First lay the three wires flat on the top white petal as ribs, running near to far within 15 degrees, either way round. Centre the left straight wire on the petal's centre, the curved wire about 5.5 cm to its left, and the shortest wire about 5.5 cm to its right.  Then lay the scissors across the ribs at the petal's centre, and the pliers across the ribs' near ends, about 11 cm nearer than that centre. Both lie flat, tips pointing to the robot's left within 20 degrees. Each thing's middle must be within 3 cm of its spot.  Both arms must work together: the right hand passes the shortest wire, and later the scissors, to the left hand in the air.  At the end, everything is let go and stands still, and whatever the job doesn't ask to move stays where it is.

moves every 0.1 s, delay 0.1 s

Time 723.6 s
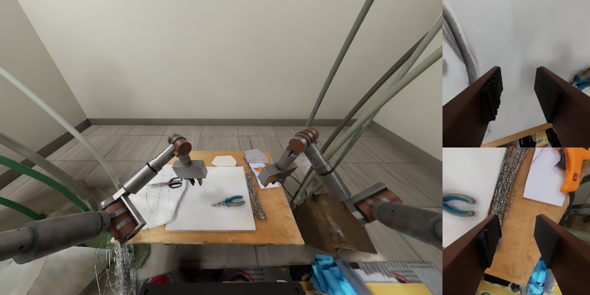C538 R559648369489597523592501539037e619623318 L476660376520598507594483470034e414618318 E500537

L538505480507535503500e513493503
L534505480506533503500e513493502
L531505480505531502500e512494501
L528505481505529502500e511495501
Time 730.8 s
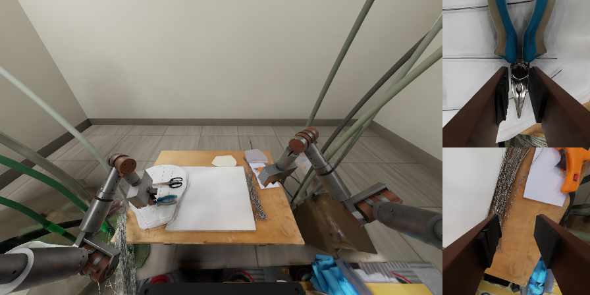C538 R559648368489597523592501539037e619623318 L419668355519598504517501402026e392643292 E500537

L500499500500500500508
hold
L500494500
L500488500
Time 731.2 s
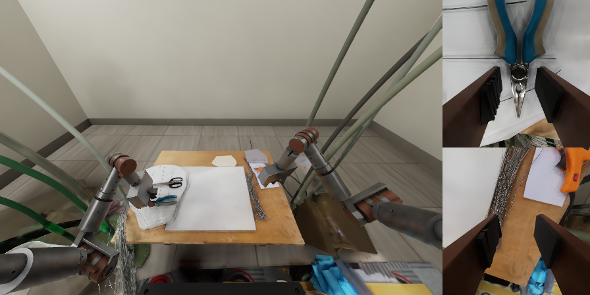C538 R559648368489597523592501539037e619623318 L419668354519598504517501401035e391642292 E500537

L500486501
L500486501e493494508
L500487501e491494509
L499487500
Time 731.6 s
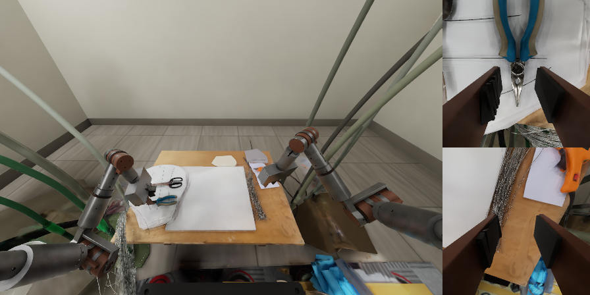C538 R559648368489597523592501539037e619623318 L419662354519598504518501402035e390640295 E500537

L500492500
L501497501
hold
hold
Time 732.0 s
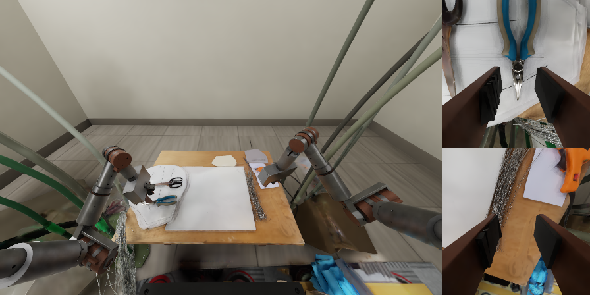C538 R559648368489597523592501539037e619623318 L419660354519598504517501402035e390639297 E500537

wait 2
L501498501500497500500e502500501
L503493505500491500500e507498504
L507486509501484500500e514495508
L510480511501477500500e520493511
L513476512501473500500e523491513
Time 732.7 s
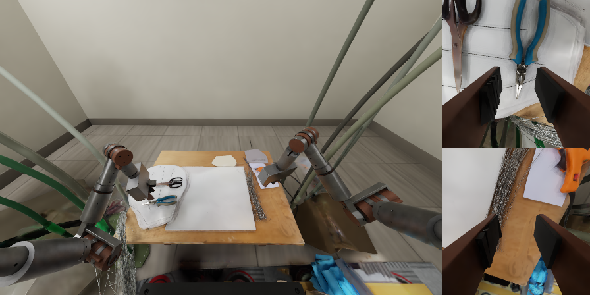C538 R559648368489597523592501539037e619623318 L421656357518598508536501407035e394638299 E500537

L514473513501472499500e525489514
L513473512501473498500e524489513
L512476510502476498500e521489511
L510481507502481498500e517492508
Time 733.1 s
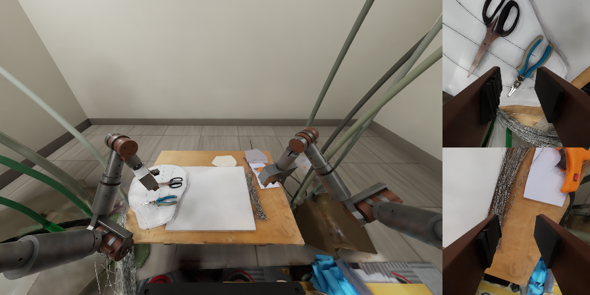C538 R559648368489597523592501539037e619623318 L426645362514598515571501429035e403634304 E500537

L506488503501489498500e511495505
L502495501500496499500e504497502
hold
hold
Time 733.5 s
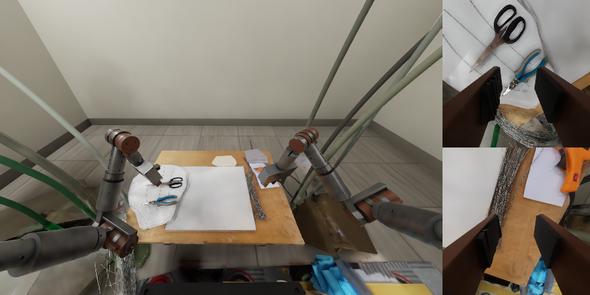C538 R559648368489597523592501539037e619623318 L428641363514597518580500440035e407632306 E500537

hold
hold
hold
hold
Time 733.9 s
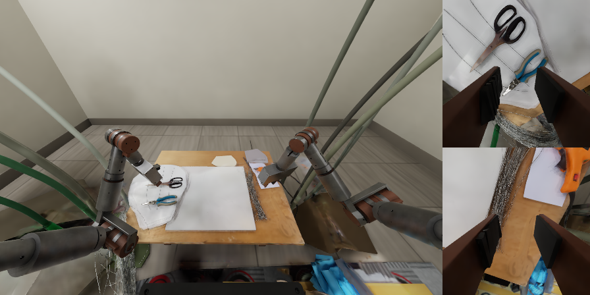C538 R559648368489597523592501539037e619623318 L428641363514597518580500440035e407631306 E500537

hold
hold
hold
hold
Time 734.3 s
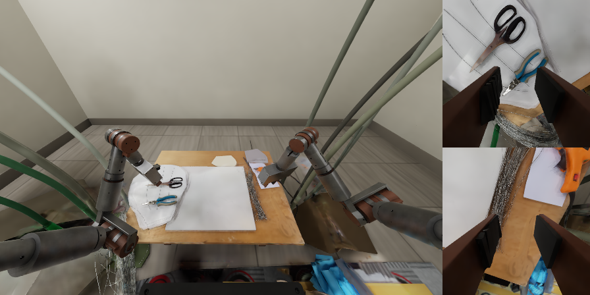C538 R559648368489597523592501539037e619623318 L428641363514597518580500440035e407631306 E500537

hold
hold
hold
hold
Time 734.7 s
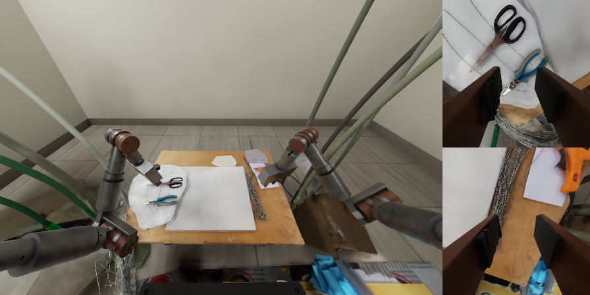C538 R559648368489597523592501539037e619623318 L428641363514597518580500440035e407631306 E500537

done
